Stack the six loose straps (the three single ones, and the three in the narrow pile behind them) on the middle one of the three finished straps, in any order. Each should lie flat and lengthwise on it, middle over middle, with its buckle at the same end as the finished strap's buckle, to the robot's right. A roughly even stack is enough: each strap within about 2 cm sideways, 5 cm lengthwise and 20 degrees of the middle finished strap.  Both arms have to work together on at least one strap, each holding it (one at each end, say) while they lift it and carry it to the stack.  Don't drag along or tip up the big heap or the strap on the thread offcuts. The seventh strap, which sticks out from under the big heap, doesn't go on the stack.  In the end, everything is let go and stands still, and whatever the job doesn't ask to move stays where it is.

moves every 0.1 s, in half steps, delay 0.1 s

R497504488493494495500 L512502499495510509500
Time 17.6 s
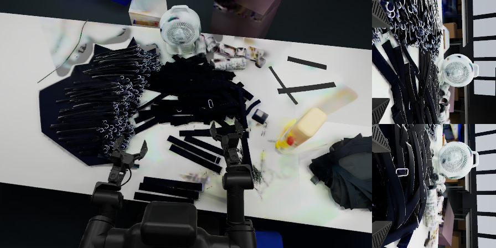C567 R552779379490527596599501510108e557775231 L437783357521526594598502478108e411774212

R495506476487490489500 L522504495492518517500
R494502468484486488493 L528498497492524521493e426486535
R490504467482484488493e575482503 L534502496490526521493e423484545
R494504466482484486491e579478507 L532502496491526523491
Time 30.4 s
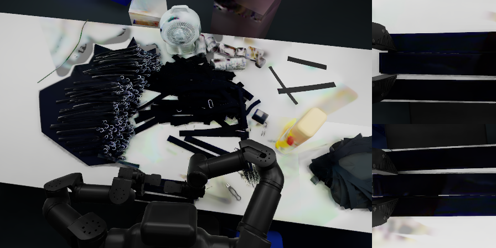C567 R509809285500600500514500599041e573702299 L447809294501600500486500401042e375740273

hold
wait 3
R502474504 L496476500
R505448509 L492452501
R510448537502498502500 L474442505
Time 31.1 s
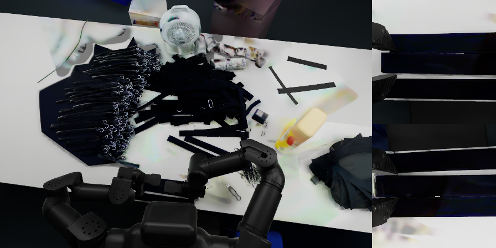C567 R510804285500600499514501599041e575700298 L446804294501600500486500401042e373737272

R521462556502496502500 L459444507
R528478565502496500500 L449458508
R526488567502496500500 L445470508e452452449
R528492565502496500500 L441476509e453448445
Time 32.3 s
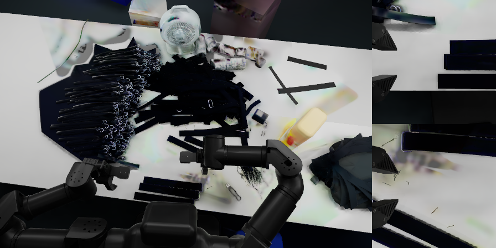C567 R527798322500600500501500600046e587690291 L413787298501600500486500401042e354706246

R536494564500496500500 L486494504
R537494562500496498500
R536492566
R534492565502496500500
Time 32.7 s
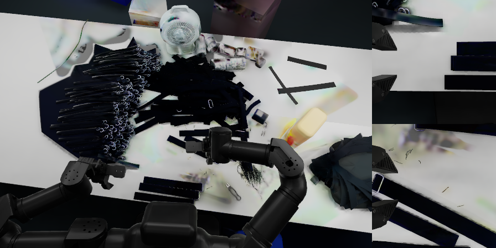C567 R533797334500600499497501600047e588688290 L412787299501600500486500401042e354703243

R534492565502494500500e504504498
R535494562e502508502
R533496561500498500500
R533496563500496500500
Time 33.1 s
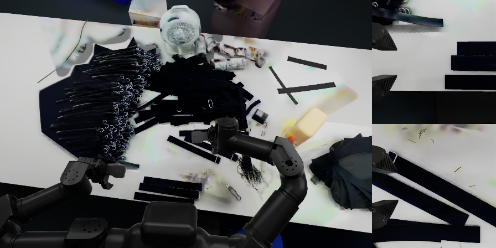C567 R539796347500600500493500600047e587688290 L411787299501600500486500401042e354702243

R533496563500496500500
R533496563500496498500
R533496563500496498500
R518498536
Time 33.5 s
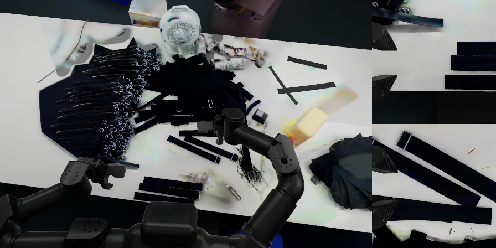C567 R546795359500600500488500599047e585689292 L411787299501600500486500401042e354702243

R518500532500498500500
R518498536
R523498540502498500500
R512500521
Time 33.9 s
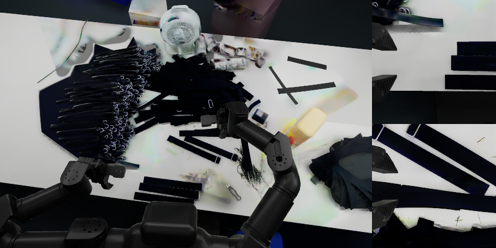C567 R549794366499600500486499599047e583691293 L411787299501600500486500401042e354702243

R510500517
R508498519
R508498521500498498500
R506496517
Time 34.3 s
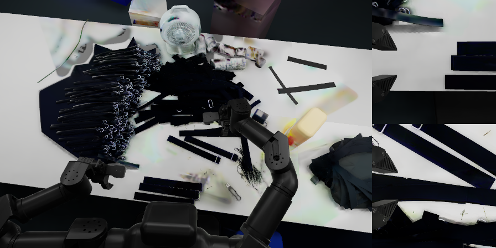C567 R551794370500600500485500599047e582693294 L411787299501600500486500401042e354702243

R506496515e496516502
R506498513e498516502
R504500514
R504498514500498502500
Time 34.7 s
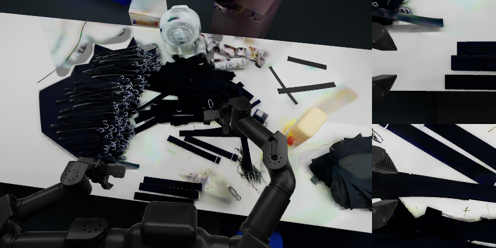C567 R553794372500600500485500599047e581695295 L411787299501600500486500401042e354702243

R501496510
R500498504
R496498502
R496498502
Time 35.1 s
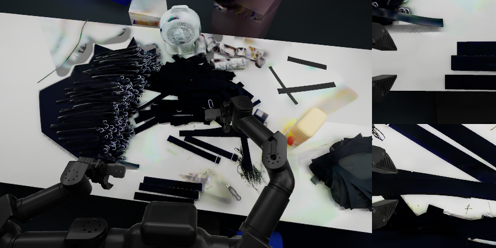C567 R553794373500600500484500599047e580697295 L411787299501600500486500401042e354702243

R496496502
R498496502
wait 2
R498522500
R500546500
R500566496
R502568498
R502556496
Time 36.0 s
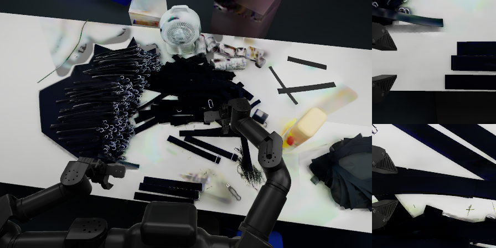C567 R553804374500600501484499599047e578701296 L411787299501600500486500401042e354702243

R502542496
R502522498500500498460
R502510498500500500460
R502502500500500500463
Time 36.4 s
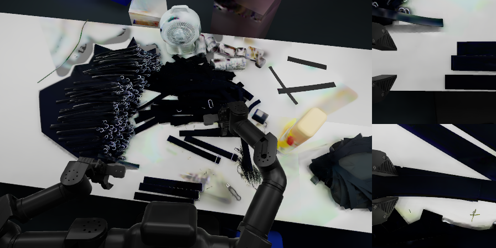C567 R553809374500600501484499599035e576705297 L411787299501600500486500401042e354702243

R502502498500500500466
R502502498500500500466
R502502498498500500466
R490490497
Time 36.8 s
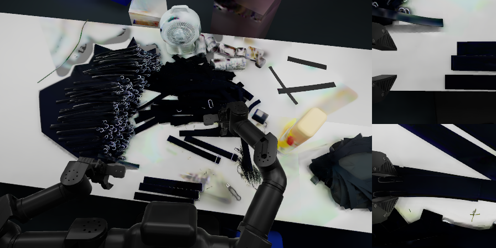C567 R553809373500600500484500599035e576704297 L411787299501600500486500401042e354702243

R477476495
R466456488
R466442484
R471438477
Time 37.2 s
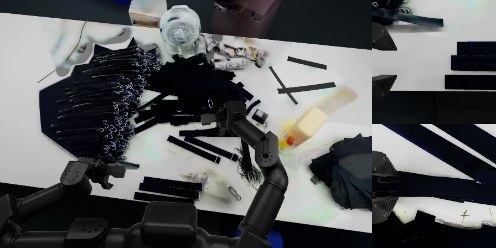C567 R548803371500600499484501599035e578700296 L411787299501600500486501401042e354702243

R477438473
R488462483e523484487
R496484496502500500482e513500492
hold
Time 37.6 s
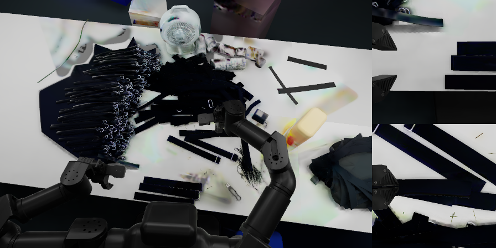C567 R546795367500600500484500599000e581695295 L411787299501600500486501401042e354702243

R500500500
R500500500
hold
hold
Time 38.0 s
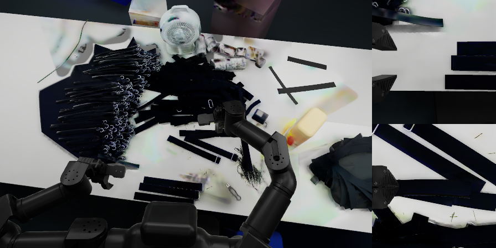C567 R545795367500600500484500599000e581695294 L411787299501600500486501401042e354702243

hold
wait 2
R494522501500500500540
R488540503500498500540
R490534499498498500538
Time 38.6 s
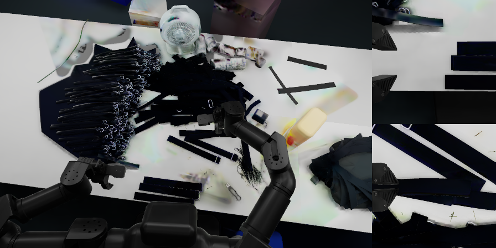C567 R544799367500600500484500599026e581697295 L411787299501600500486501401042e354702243

R494528501498498500520
R496526502500500500509
R496528500
R498522500
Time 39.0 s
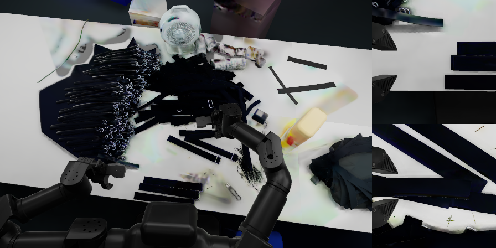C567 R543804367500600500483500599045e579700296 L411787299501600500486501401042e354702243

R498518502
R498510502
R498510502
R498512502
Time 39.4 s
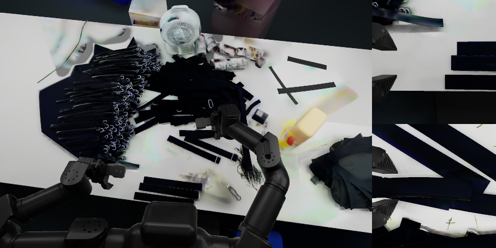C567 R543807367500600500484500599045e578702297 L411787299501600500486501401042e354702243

R498514500
R498514500
R500508502500498500460
R500504502500498500460
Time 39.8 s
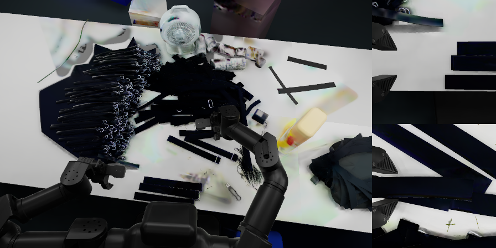C567 R543810368500600500483500599036e577703297 L411787299501600500486501401042e354702243

R500500500500500500465
R500500500500500500466
R500500500500500500466
R500500500500500500466
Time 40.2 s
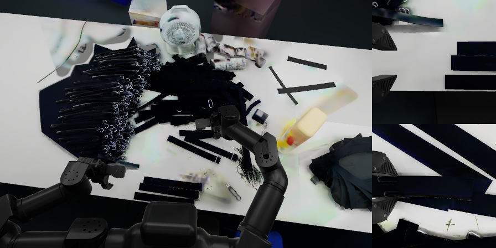C567 R543810368500600500483500599035e577703297 L411787299501600500486501401042e354702243

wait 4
R490486497
R479474496
R469456490
R464444484
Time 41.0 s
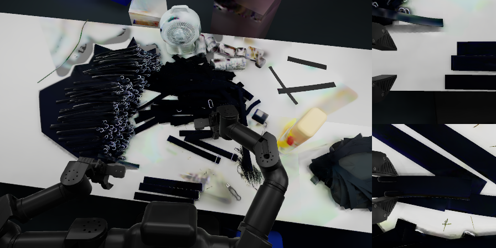C567 R540806366500600500483500599035e578700297 L411787299501600500486501401042e354702243

R471438475
R481438472
R490462483
R494484497
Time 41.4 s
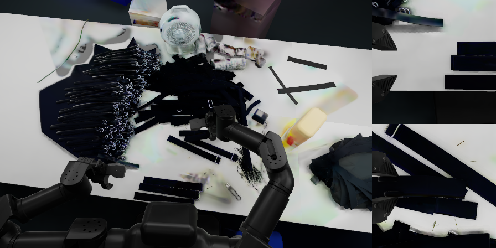C567 R535795361500600500483500599035e580695295 L411787299501600500486501401042e354702243

hold
hold
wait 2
R484498482500502500490
R470498463500506500490
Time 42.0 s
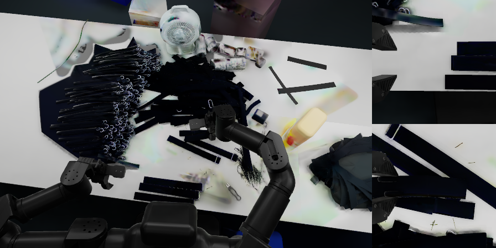C567 R534795360500600500484500599035e580693295 L411787299501600500486501401042e354702243

R458498451500506500490
R456498449500506500490
R454498449500504500490
R454498449500504500490
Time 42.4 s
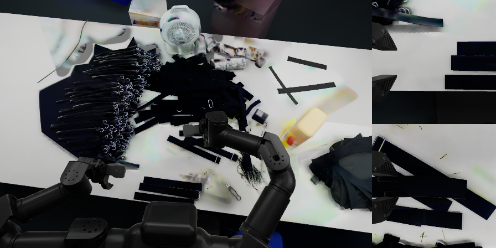C567 R526795350500600500490500599035e579693295 L411787299501600500486501401042e354702243

R453500445500506500490
R451500445500506502490e491522507
R451500445498504502490e489528507
R451502443498506502490
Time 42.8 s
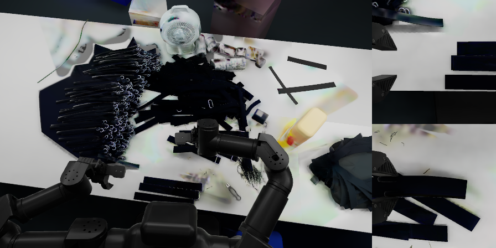C567 R518794339500600500495500600035e577695297 L411787299501600500486501401042e354702243

R451502443500506500490
R449502443498506500490
R449502443498506502490
R451502445498506502490
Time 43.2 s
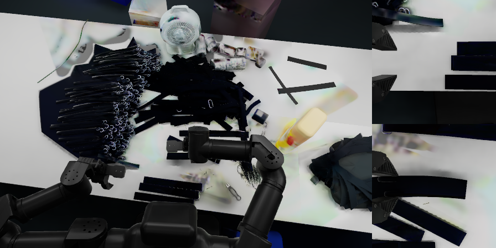C567 R509794329501600501501499600035e572702299 L411787299501600500486501401042e354702243

R449502443498504502490e465534510
R447502444498506502490e459518513
R454498449498508500490
R456498451500508500490
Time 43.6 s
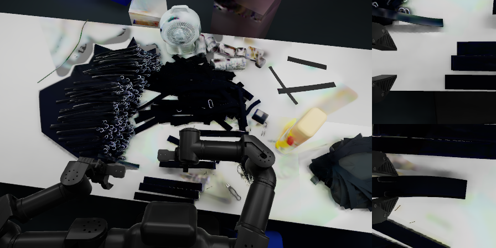C567 R500794317501600500506500600035e565707301 L411787299501600500486501401042e354702243

R454500451500506502490
R456504449498506500490
R460504448498508498490e461448511
R462502452500508498490e461440509
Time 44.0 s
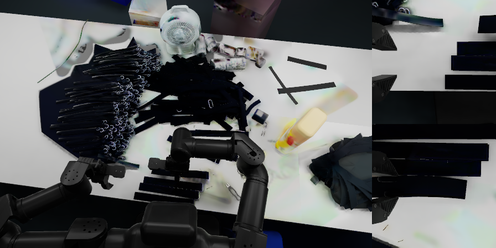C567 R489794305499600498512502599035e557705303 L411787299501600500486501401042e354702243

R469500459504504498490
R464502454
R462508450
R462514450
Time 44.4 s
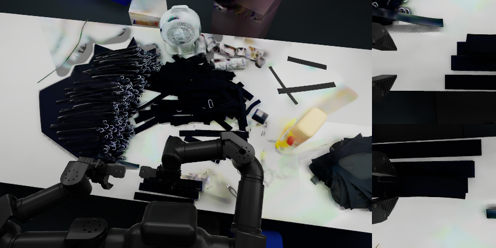C567 R481794296499600500514500599035e550699304 L411787299501600500486501401042e354702243

R480512470
R488522481
R488534485
R490538481
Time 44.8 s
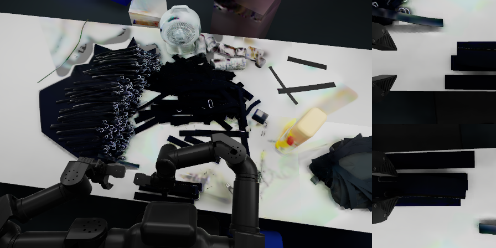C567 R477798291499600500513500599035e545701304 L411787299501600500486501401042e354702243

R495524489e492536499
R497522494e498538498
R495522495
R498522498
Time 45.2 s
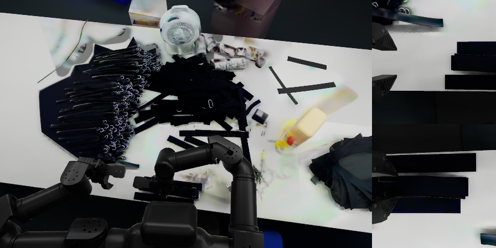C567 R477803289500600500513500599035e544707303 L411787299501600500486501401042e354702243

R500518498
R502518496
R500518498e500530496
R500518498e500534496
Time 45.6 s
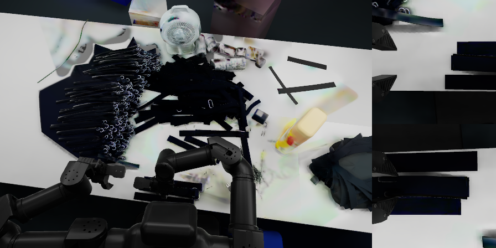C567 R477806290500600500513500599035e544710303 L411787299501600500486501401042e354702243

R498514496
R500508498500502500514
R500502500500502500508
R500502500500500500506
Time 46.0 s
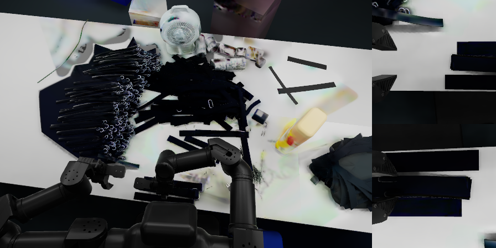C567 R476808289500600500514500599041e544713303 L411787299501600500486501401042e354702243

hold
hold
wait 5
R505474505
R511446509
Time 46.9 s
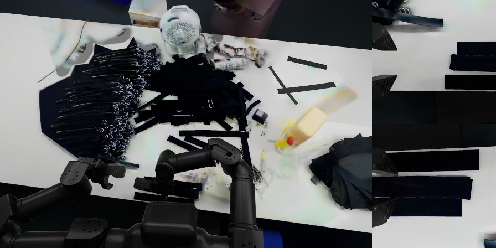C567 R477807289500600499513501599041e545712303 L411787299501600500486501401042e354702243

R524448533
R536464548
R544480553
R546488553
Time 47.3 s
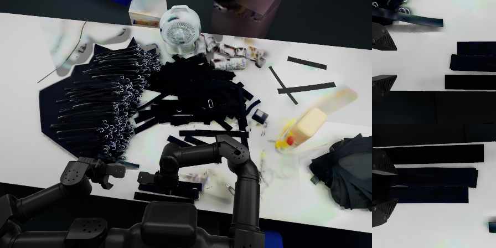C567 R484799297500600500513500599041e551707303 L411787299501600500486501401042e354702243

R548494551500498500500
R546494549e542480495
R544492551e542472495
R551490558
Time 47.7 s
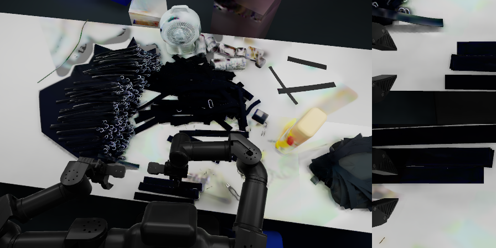C567 R494799307500600499512501599041e560707302 L411787299501600500486501401042e354702243

R550492553
R546492547500498502500
R546494547500498502505e541460489
R546494549500498502505e535442490
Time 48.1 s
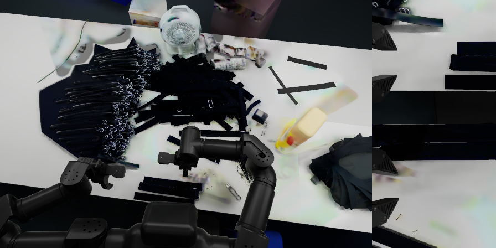C567 R503798317499600498511502599042e569704300 L411787299501600500486501401042e354702243

R557492558504498498506
R555492554
R552494550
R552494552
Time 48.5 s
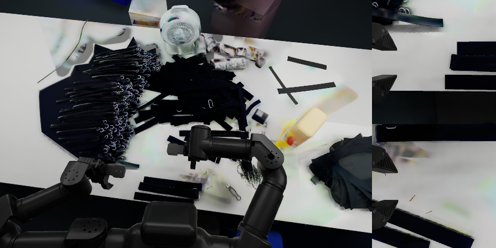C567 R514797328500600499510501600048e575696298 L411787299501600500486501401042e354702243

R553494554502498500500e523468487
R553494554e521472488
R557492554
R555494554
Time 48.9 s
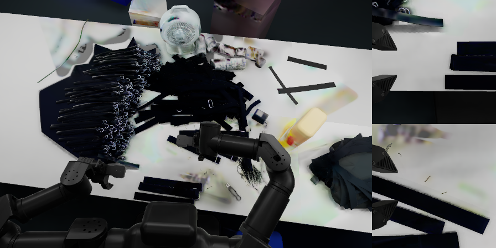C567 R524796338500600500508501600048e579691295 L411787299501600500486501401042e354702243

R553494554
R553494554500500500500
R555494554
R555494554502500500500
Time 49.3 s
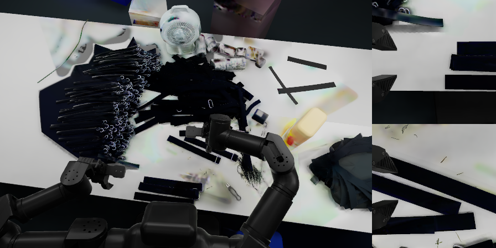C567 R535795349500600499507501600048e582690293 L411787299501600500486501401042e354702243

R552494552
R552494552502500500500
R550494551e506514499
R541496542500500498500e504516500
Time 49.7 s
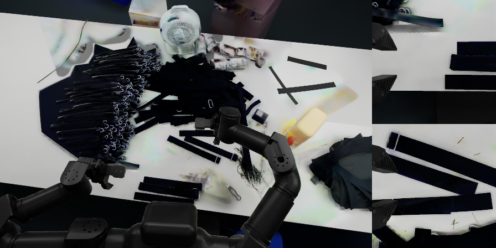C567 R545794359500600500506500600048e583690293 L411787299501600500486501401042e354702243

R528500531
R512498519
R512498517
R514498516
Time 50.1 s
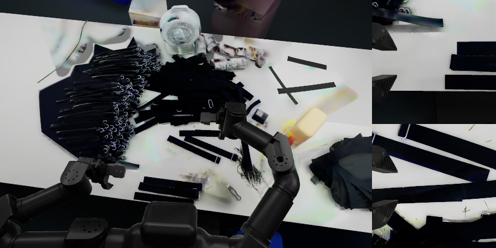C567 R549794364500600499506500600048e583692293 L411787299501600500486501401042e354702243

R516500516
R512500513500498502500
R509500511
R511500511
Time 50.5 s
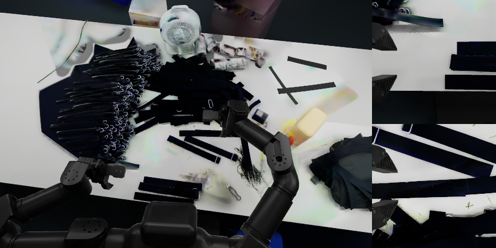C567 R552794367500600500506500600048e583693293 L411787299501600500486501401042e354702243

R511500511
R509500509
R505500505
hold
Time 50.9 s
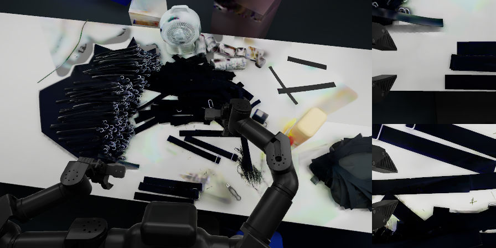C567 R554794368500600500506500600048e583694294 L411787299501600500486501401042e354702243

hold
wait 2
R498524500
R498546500500498500500
R498538496
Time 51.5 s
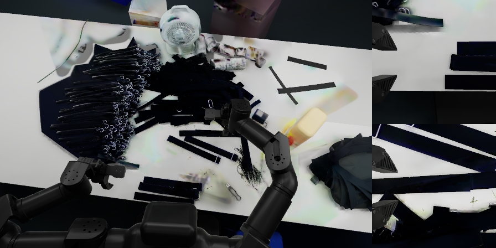C567 R554798369499600500505500600048e582695294 L411787299501600500486501401042e354702243

R500532496
R500530502502498500500
R500532498
R500526498
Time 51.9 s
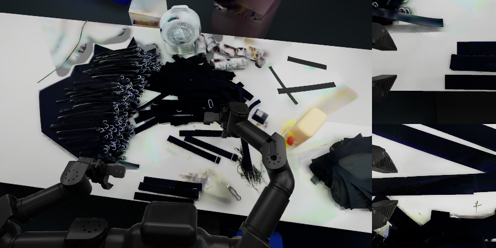C567 R554804368500600500504500600048e581699295 L411787299501600500486501401042e354702243

R500520500
R500516502
R498514502
R498514500
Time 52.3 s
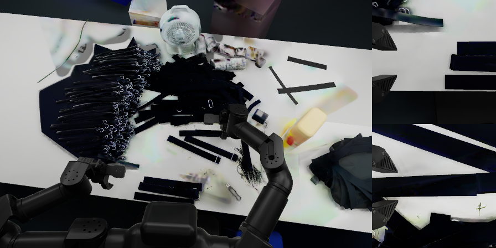C567 R554808368500600500504500600048e580701295 L411787299501600500486501401042e354702243

R498514500
R500512502
R498506502500500500460
R498500502500500500460
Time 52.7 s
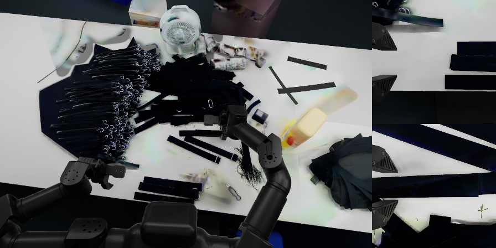C567 R554810368500600500504500600039e580703296 L411787299501600500486501401042e354702243

R498498500500500500462
R498500500500500500466
R498500500500500500466
R500500500500500500466
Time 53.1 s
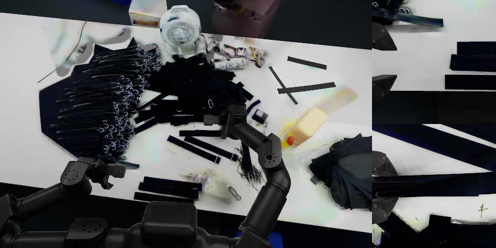C567 R554810368500600500504500600035e580702295 L411787299501600500486501401042e354702243

R500500500
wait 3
R500488486
R499476470
R498450468
R499432470
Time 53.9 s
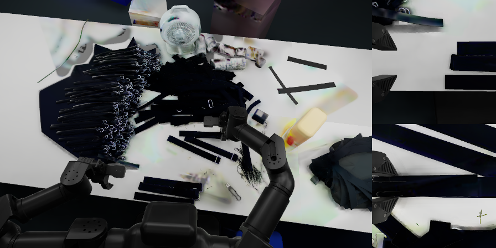C567 R554806363500600499504501600035e584698293 L411787299501600500486501401042e354702243

R499424474
R499428474
R498456486
R500484496
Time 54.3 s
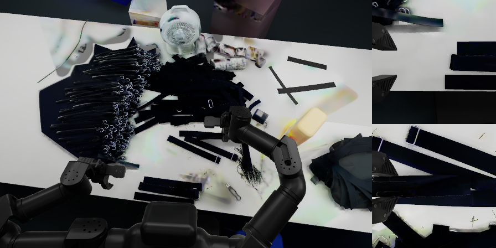C567 R553793359500600500504500600035e589691290 L411787299501600500486501401042e354702243

hold
hold
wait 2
R484500484
R464500468
